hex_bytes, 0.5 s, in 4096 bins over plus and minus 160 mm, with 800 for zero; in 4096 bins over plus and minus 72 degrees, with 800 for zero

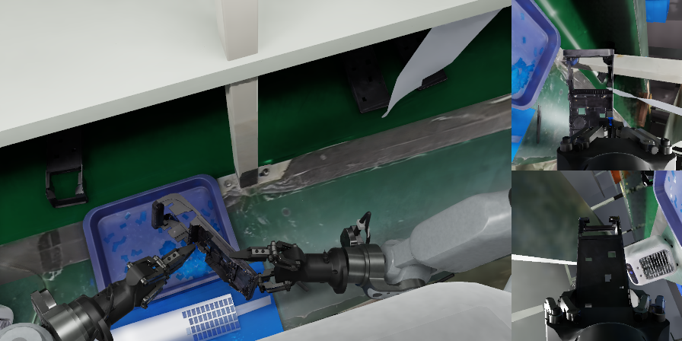R -41 879 117, -98 -19 -3, -17 91 -39, 77. L -104 842 142, 70 38 61, 17 -91 38, 6. Camera 1092, 0 95 31, 100 0 0

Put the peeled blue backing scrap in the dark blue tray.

9FA8618C372789867F61785378E5BA8437E6821F42
